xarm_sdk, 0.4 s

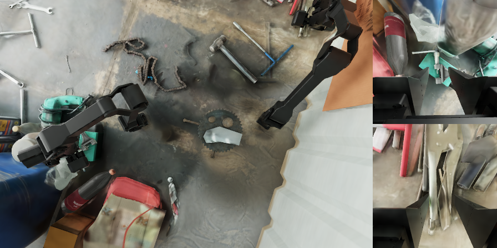R 478 -515 14, 37 -7 -93, -18 -98 0, 44. L -125 534 168, -21 39 -90, 87 49 1, 40. Camera -50 55 861, 4 3 -100, 0 -100 -3
right.set_servo_cartesian([477.9, -515.0, 14.1, -180.0, -21.9, -10.6])
right.set_gripper_position(437)
left.set_servo_cartesian([-124.5, 533.5, 167.8, 179.4, -26.3, 119.3])
left.set_gripper_position(398)

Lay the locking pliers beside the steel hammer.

right.set_servo_cartesian([473.7, -510.0, 88.3, -180.0, -21.8, -10.7])
right.set_gripper_position(0)
left.set_servo_cartesian([-124.5, 533.4, 167.7, 179.4, -26.3, 119.3])
left.set_gripper_position(397)
